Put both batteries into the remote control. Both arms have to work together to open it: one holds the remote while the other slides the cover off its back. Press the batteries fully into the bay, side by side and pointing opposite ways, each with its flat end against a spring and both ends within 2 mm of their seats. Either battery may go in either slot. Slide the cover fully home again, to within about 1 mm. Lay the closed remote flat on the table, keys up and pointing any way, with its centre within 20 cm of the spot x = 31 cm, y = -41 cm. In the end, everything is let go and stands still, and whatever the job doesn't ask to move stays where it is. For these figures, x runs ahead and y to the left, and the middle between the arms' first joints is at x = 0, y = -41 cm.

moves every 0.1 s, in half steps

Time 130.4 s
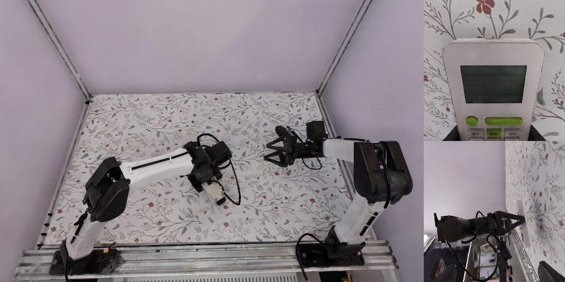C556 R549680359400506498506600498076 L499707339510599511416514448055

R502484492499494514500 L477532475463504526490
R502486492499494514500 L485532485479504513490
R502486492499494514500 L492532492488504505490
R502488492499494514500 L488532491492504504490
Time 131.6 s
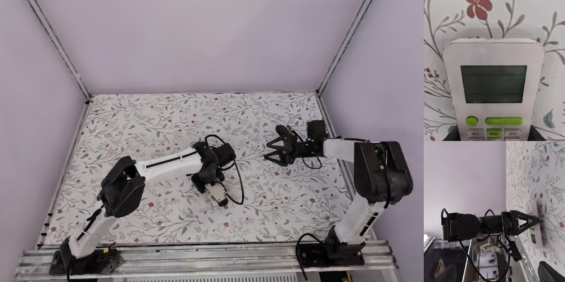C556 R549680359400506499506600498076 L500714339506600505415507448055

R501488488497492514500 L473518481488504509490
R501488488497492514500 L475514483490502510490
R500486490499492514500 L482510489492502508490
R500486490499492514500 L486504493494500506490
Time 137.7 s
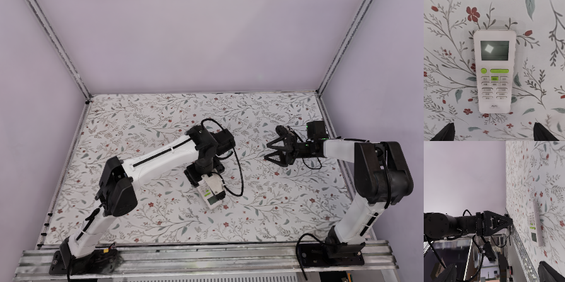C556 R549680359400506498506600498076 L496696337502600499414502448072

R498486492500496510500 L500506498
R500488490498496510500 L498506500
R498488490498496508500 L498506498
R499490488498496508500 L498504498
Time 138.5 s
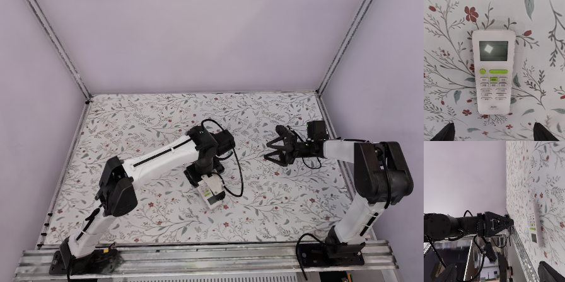C556 R549680359400505499505600498076 L496696337502600499414501448072

R501488488498494508500
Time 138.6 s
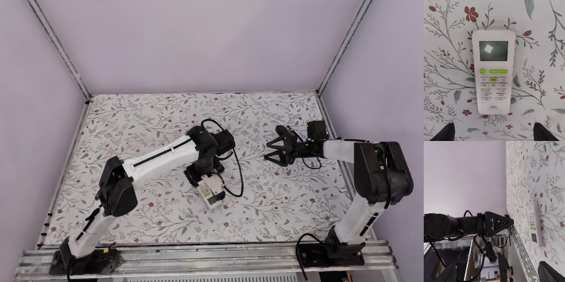C556 R549680359400505499505600497076 L496696337502600499414501448072

done
